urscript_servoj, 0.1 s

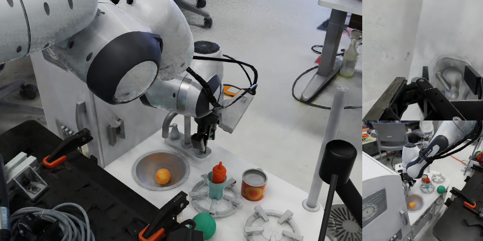R joints -2 92 16 -54 -27 153 -86, 724 128 47, 16 7 -98, -95 -26 -17, 52. Camera 20 -437 809, 58 55 -60, 69 -72 0
servoj([-0.0319, 1.6050, 0.2837, -0.9473, -0.4728, 2.6712, -1.4951])
rq_move(103)

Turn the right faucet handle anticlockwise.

servoj([-0.0305, 1.5033, 0.2267, -1.1227, -0.4507, 2.7524, -1.2238])
rq_move(104)
